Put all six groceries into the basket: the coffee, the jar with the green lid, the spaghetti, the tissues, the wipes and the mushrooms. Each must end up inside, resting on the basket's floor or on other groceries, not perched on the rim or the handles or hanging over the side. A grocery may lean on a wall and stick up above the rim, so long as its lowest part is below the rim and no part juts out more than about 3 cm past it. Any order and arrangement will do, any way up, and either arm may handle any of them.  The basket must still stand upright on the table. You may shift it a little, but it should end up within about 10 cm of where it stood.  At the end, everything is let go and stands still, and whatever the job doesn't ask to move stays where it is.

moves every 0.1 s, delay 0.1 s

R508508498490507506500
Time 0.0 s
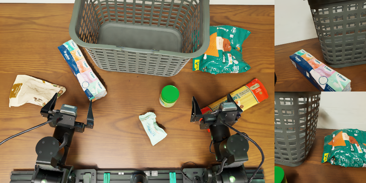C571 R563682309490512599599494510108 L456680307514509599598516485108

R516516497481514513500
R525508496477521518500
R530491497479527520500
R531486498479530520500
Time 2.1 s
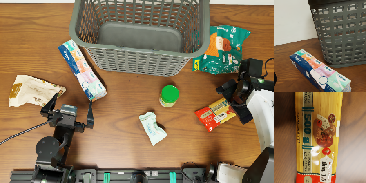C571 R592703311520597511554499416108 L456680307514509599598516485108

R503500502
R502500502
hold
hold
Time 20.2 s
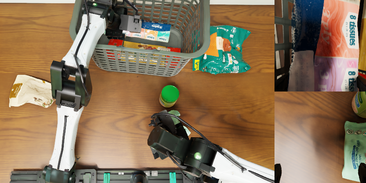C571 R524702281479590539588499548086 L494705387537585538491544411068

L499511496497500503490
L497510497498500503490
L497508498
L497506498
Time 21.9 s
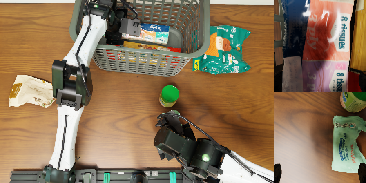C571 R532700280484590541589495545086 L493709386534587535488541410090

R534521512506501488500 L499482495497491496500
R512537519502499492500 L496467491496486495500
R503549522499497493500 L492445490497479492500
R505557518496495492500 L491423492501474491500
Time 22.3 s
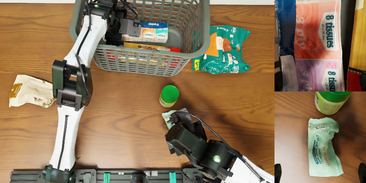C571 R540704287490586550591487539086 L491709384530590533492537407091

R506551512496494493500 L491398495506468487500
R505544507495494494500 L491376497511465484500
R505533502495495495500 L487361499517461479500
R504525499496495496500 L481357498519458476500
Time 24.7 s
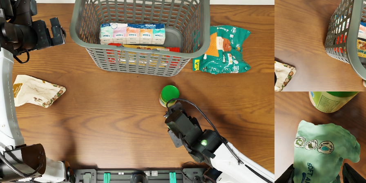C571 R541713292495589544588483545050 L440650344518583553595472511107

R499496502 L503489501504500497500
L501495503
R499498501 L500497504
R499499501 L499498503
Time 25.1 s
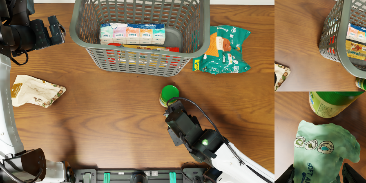C571 R541711293494589546588483545050 L442646343521580556594468511107

L499498502
L499500502
L499500501
hold
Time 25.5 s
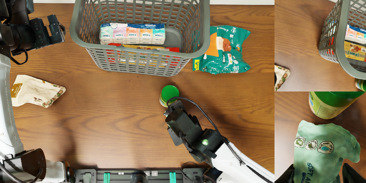C571 R541711293494589546588483544050 L442646344521579557594468510107

hold
hold
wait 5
R495484498501492499490 L489512496494491501500
R490468496503484497490 L478523491488481500500
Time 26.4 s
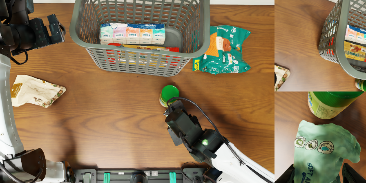C571 R541711293495589546588482544050 L442646344521579557594468511107

R480443507508480500490 L470540486481472498500
R474427517512479504490 L466555481476467495500
R472425524512480503490 L469568478472464494500
R473429524509479501490 L471572477471462493500
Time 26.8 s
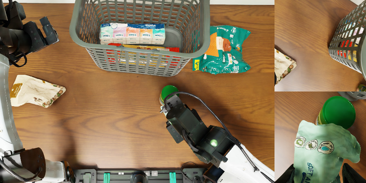C571 R536696295488585551581479554049 L435652342511585552590469531107

R475432526508480499490 L474572475471461494500
R475433527507479499490 L474570472472460494500
R474433529507479500490 L476567469473461496500
R474435531506479500490 L478564468475463497500
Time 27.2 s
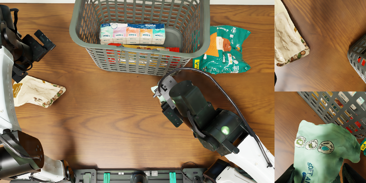C571 R526668305475578557570474567049 L424674336502596527567479571107

R475442538503481499490 L481563468476466498500
R475447545502482498490 L483561469478468499500
R476459551500484498490 L489556478483477500500
R477468554499485498490 L495550484488486500500
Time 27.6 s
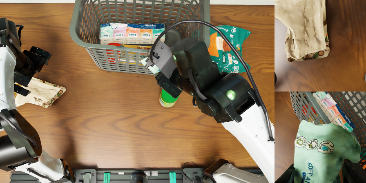C571 R519648320468576556559470575049 L418693329500600507541494591107

R477478557499487499490 L499534488492492500500
R476484561499488501490 L501521487493495500500
R475501566499489503490 L501513488494496500500
R475515570500490504490 L500511488495497500500
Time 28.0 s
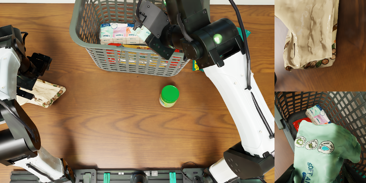C571 R511640341464577553552469580049 L417700328500600502534498594107

R476534568499491504490 L500511488495497500500
R476545565499492504490 L501511488495498500500
R476554557499493502490 L500508491496498500500
R477560550499493501490 L500505494497499501500
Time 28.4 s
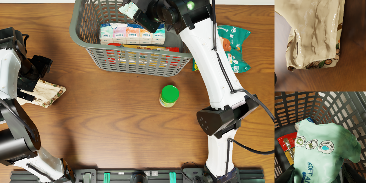C571 R503651365460576551548470582049 L417702326500600500533500594107

R475571538499494496490 L499503497
R472579529499494493490 L500503498
R476582520498495491490 L501502499
R477587513496495489490
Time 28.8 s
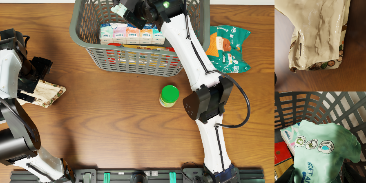C571 R494671380459575552545467583049 L417703325499600498532502595107

R484579510496496490490
R491568509497498491490
R498546508498499494490
R501532506499499496490
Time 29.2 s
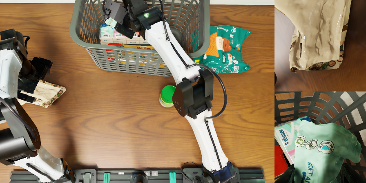C571 R488692384464579550540464585049 L417703325499600498532502595107

R501521503499498498490
R501515500499498498490
R502516497497498498490
R502516497497498498490
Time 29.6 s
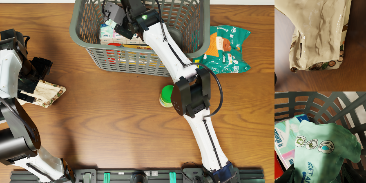C571 R488695386465578551540462584049 L417703325499600498532502595107

R501516497497498498490
R501516497497498498490
R501516497497498498490
R501514497497499499490
R501509498
R500502500
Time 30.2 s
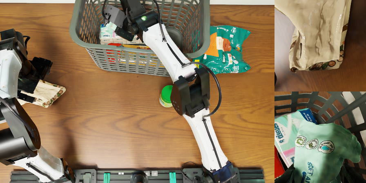C571 R488699385467580549538463585049 L417703325499600498532502595107

R500498501
R499497501
R499497500
R499497500
R499497500
R499498501
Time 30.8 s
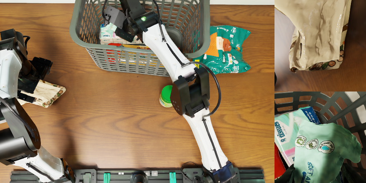C571 R488700385466581549537464585049 L417703325499600498532502595107

R499497501
R499498501
R499498501
R500498501501500500524
R500498501501500500524
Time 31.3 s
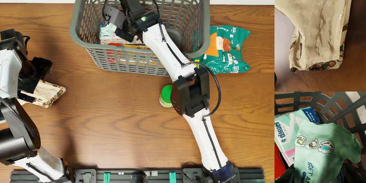C571 R488700385466581548537464586051 L417703325499600498532502595107

R500499499499501500519
R501501496497501501500
R510488491493505505500
R518476486489510509500
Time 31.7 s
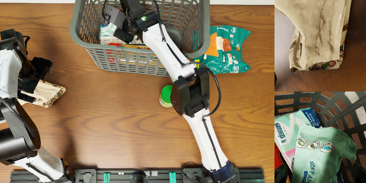C571 R488700384466581548538465586072 L417703325499600498532502595107

R524454483487515514500
R528428484488520519500
R532405483490524523500
R532391481492528526500
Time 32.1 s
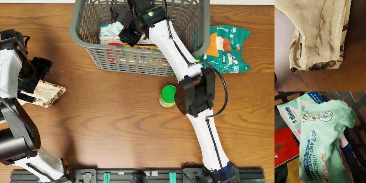C571 R495695378465587536552485584072 L417703325499600498532502595107

R534389475493530525500
R536393471494531523500
R534409460496530516512
R531422451497529510512
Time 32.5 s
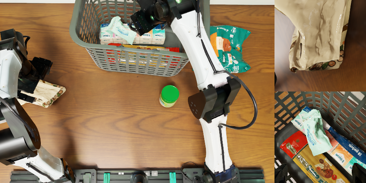C571 R505666371459583539575506566075 L417703325499600498532502595107

R533435438499528503514
R536444434501528498509
R535456427504526492506
R537465426507524489500
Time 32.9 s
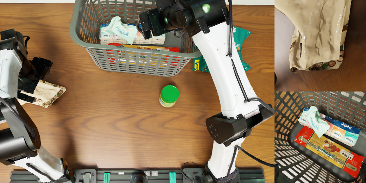C571 R514646352467582547588509546092 L417703325499600498532502595107

R535483426507519487500
R532497428507514487500
R530520440505508491500
R528536453503504495500
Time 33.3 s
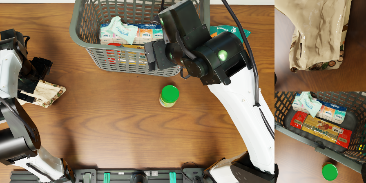C571 R519641327481582554593498536093 L417703325499600498532502595107

R532554465499499497500
R534566469495495498500
R535576470492493498500
R536581470490492498500
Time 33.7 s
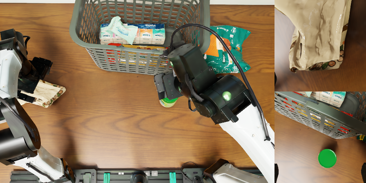C571 R528659315482583553593497536093 L417703325499600498532502595107

R533579471490493499500
R531575473490493499500
R517560487493494499500
R503548500495495499500
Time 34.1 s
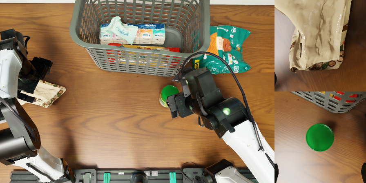C571 R539685309481588544592500540093 L417703325499600498532502595107

R498529502497496499500
R503520497496498498500
R505509495
R505506496
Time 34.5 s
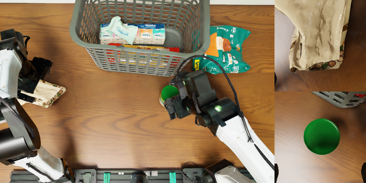C571 R538693310479589540590501544093 L417703325499600498532502595107

R506506496
R506506496
R505505496
R503503497
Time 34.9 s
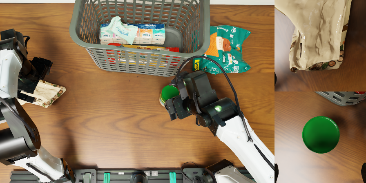C571 R539694309480590539590501544093 L417703325499600498532502595107

R502500499
R501498500
R501498501
hold
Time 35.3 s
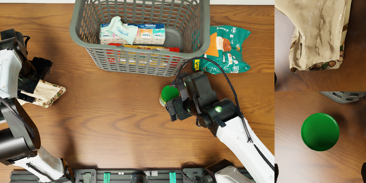C571 R539695309480590539590501544093 L417703325499600498532502595107

hold
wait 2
R495512507
R491525515
R489541517497500498500
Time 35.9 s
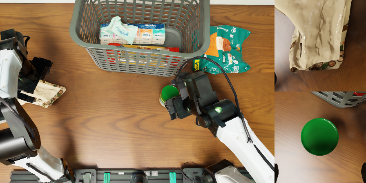C571 R538695312479588542590501544093 L417703325499600498532502595107

R489551515495500498500
R491546512496500498500
R493539508496500498500
R494528504496500498500
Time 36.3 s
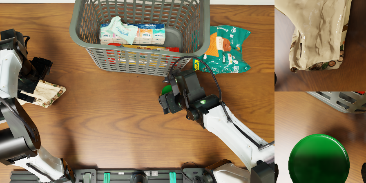C571 R535709319479588542590501544093 L417703325499600498532502595107

R495522502497500498500
R496514499
R497510497
R499507497497500499460
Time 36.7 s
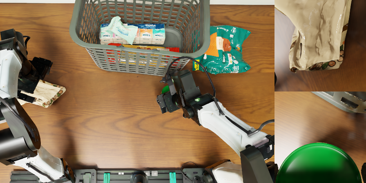C571 R534714320479589541590501544093 L417703325499600498532502595107

R501506499498500499460
R500506498498500499460
R499506498498500499460
R499506498498500499460
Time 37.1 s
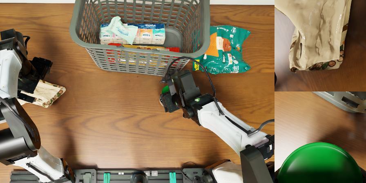C571 R534714320479589541590501544066 L417703325499600498532502595107

R499506498498500499460
R501497494
R503488489
R507472483
R507456482
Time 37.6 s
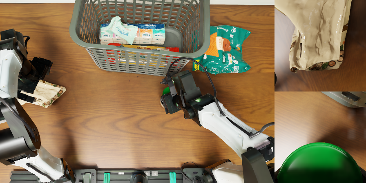C571 R536713317481591537590501544067 L417703325499600498532502595107

R501459495505500502490
R495467509508500503490
R493477513506500503490
R495483510505500502490
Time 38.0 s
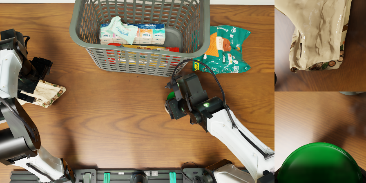C571 R538707312482592535590501544067 L417703325499600498532502595107

R495483510505500502490
R495483510505500502490
R495485508504500502490
R497490505503500501490
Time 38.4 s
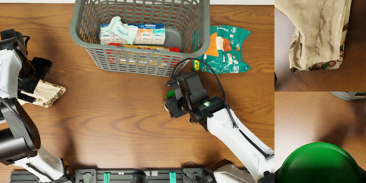C571 R537705313481591537590501544067 L417703325499600498532502595107

R499495502
hold
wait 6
R492488491503500505490
R484477483507500509490
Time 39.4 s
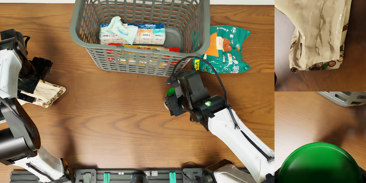C571 R537702314480590539590501544067 L417703325499600498532502595107

R474451484512498515490
R471439487513498518490
R471434492510498519490
R469426498509498521490
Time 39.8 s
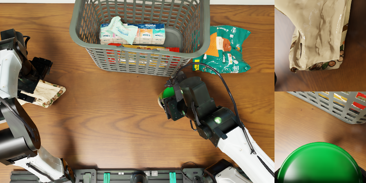C571 R530685310467579552588507547067 L417703325499600498532502595107

R468430502503498519490
R467436504498498518490
R465438509495498517490
R464439513494497516490
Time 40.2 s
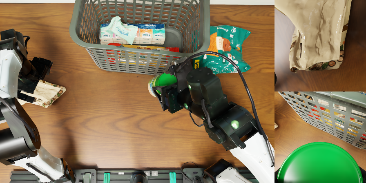C571 R521659311452566558585520548067 L417703325499600498532502595107

R467442527492499515490
R470446539491501514490
R471463552488502512490
R474477561486503509490
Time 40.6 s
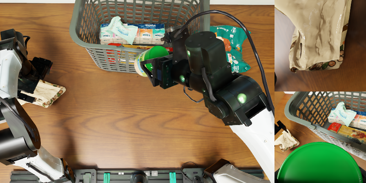C571 R512636321443562555582534546067 L417703325499600498532502595107

R474496564484502508490
R474508565483501507490
R474526561481500507490
R473539560480500507490
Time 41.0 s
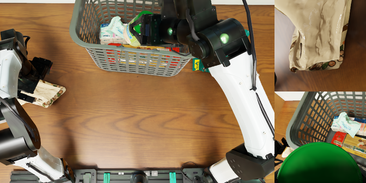C571 R504632343442566548582545535067 L417703325499600498532502595107

R472556550478499506490
R471567543477498506490
R470576530477497504490
R469579522478496502490
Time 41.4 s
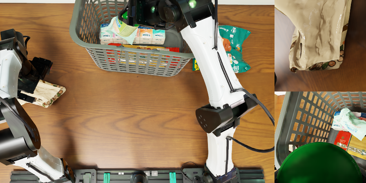C571 R496649359441573534581554524067 L417703325499600498532502595107

R472585511482497496490
R473588507486497491490
R475586495490494485490
R475588490492492481490
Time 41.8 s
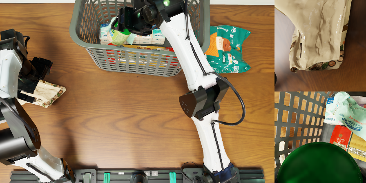C571 R489672365445581521583553516067 L417703325499600498532502595107

R482576492496492482490
R487562497500493484490
R495543502502495488490
R500533505502496491490
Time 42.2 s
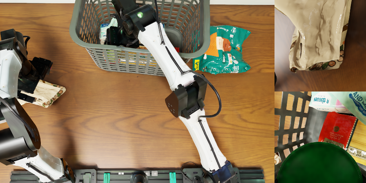C571 R482692361458590513590539520067 L417703325499600498532502595107

R501525504501497494490
R501521501500497496490
R500519499499497497490
R500519496497497497490
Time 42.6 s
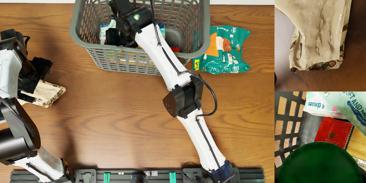C571 R482696363462591516591534522067 L417703325499600498532502595107

R500512495498498498490
R499510496498498499490
R499510496498498499490
R500506496
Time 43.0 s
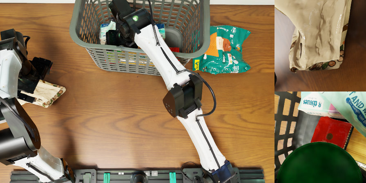C571 R482698363463592515592533522067 L417703325499600498532502595107

R500506496
R500506496
R500505496
R500505497
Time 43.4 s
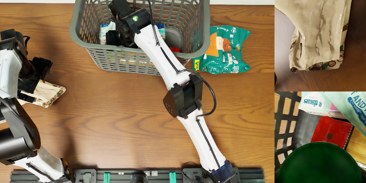C571 R482699363463592515591533524066 L417703325499600498532502595107

R500505497
R499504498
R499504498
R499504499
R499504499
R499504499
R499504498
R499503499
R499503499
R499503499
R499503499
R500504499
R500503499
R499503499
R499503500
R500503499499500500524 L499514501
R500503499499500499524 L499527501
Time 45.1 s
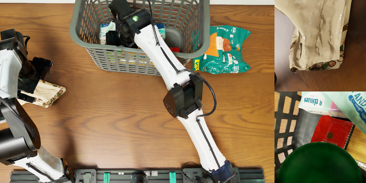C571 R482699363463592515591533524068 L417704325499600498532502595108

R499503497498500500520 L500538500
R499496501500501502500 L501540498
R510474501497504507500 L501536498
R520459499492507512500 L501531498
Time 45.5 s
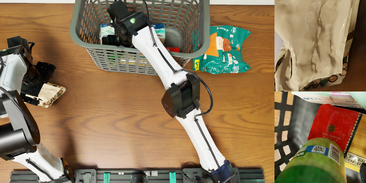C571 R481703360464593508592534522089 L417715326499600498532502595108

R529443500492509515500 L501527498
R536428506495510518500 L501524498
R547411514504511517500 L501520498
R556402516508512514500 L501517499
